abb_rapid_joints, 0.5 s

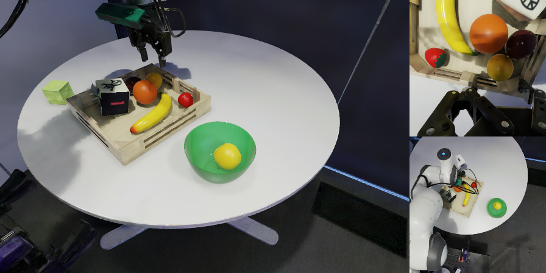R joints 3 47 1 -86 -2 136 5, 725 45 105, 4 -2 -100, -1 100 -2, 69. Camera 246 -438 444, 60 38 -70, 54 -84 1
MoveAbsJ [3.3,46.6,0.6,-86.1,-1.9,135.8,5.4], vmax, fine, tool0;
g_MoveTo 68.7;

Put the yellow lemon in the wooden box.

MoveAbsJ [-8.3,30.0,-0.8,-114.2,-0.3,156.4,-1.7], vmax, fine, tool0;
g_MoveTo 69.4;
